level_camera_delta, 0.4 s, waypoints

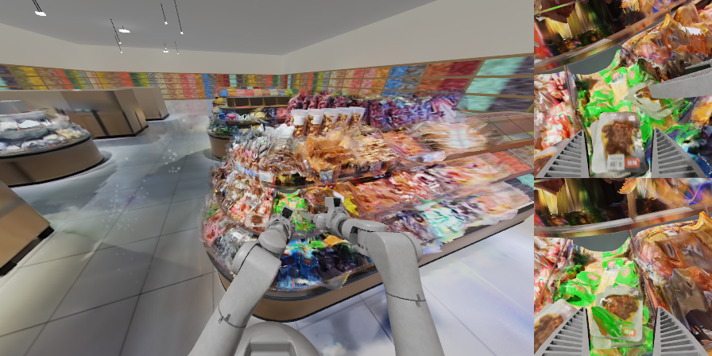R 214 541 516, -20 58 79, 98 15 13, 83. L 84 534 468, 24 57 79, 89 20 -41, 80. Base. Camera 1551, 0 54 84, 100 -1 0

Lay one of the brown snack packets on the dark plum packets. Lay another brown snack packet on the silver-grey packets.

R488532543501516498499 L506529534501502499499 B500500500
